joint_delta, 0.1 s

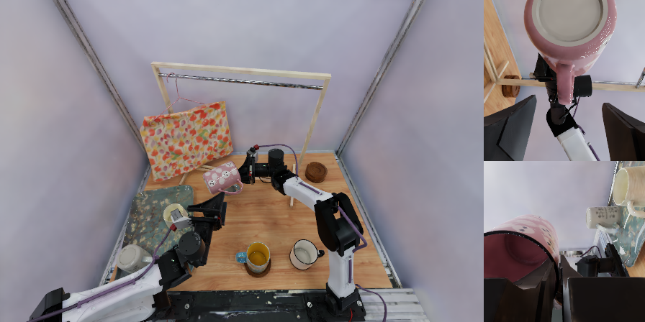R joints 24 118 85 25 -62 82, 392 50 262, 7 100 -6, 3 -6 -100, 6. L joints -59 57 32 26 -53 -89, 265 83 303, 99 -11 0, 0 0 100, 70. Camera -55 1 873, 66 1 -75, -1 -100 -3

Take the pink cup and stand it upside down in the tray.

R501502504498499497494 L500500500500500500499
